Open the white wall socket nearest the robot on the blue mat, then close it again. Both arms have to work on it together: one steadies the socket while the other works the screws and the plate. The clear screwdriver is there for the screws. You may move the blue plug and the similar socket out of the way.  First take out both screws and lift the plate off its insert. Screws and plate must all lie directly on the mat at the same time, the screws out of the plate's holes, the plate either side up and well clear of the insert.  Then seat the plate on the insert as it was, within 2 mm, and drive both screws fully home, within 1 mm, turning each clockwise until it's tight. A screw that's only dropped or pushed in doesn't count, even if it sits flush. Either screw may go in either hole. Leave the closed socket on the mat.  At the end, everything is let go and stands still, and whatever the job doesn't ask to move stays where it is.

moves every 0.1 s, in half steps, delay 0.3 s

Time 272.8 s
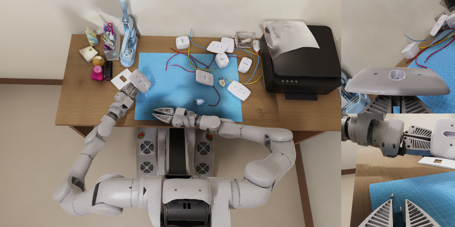C571 R483810360409530530531500595016e619739292 L462794402545516588568557455012e400740256

R508488497
R504488497
R498488499
R496488500
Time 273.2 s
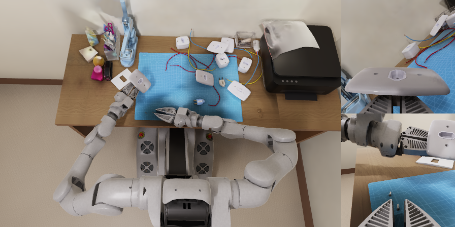C571 R486810360410531530532500595016e620738291 L462794402545516588568557455012e400740256

R496490500
R496490500
R496490500
R498492499
R498496499
hold
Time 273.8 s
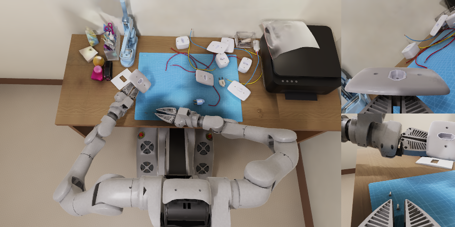C571 R486809360410531530532499595016e621737291 L462794402545516588568557455012e400740256

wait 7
R492504503500498500500
R485508504499496502500
R487506505
R488504506
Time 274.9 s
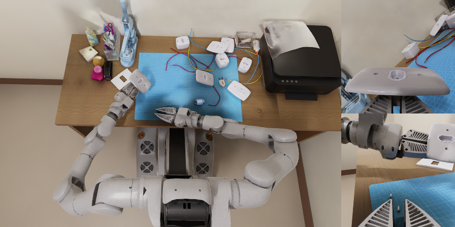C571 R486808360409530530531499595016e621737291 L462794402545516588568557455012e400740256

R490504506497498501500
R490504506
R492500507
R495500506
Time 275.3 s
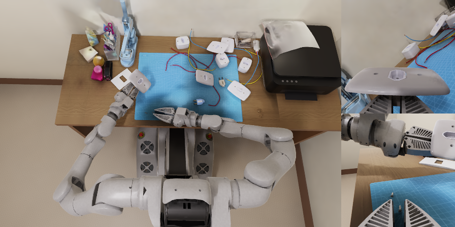C571 R484811360409530527529499596016e618739292 L462794402545516588568557455012e400740256

R497504507
R497504505
R498504504
R501506503
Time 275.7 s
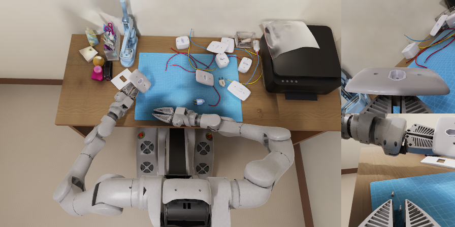C571 R482812361408530527528499596016e617740293 L462794402545516588568557455012e400740256

R501506503
R501506503
R502506501
R502506501
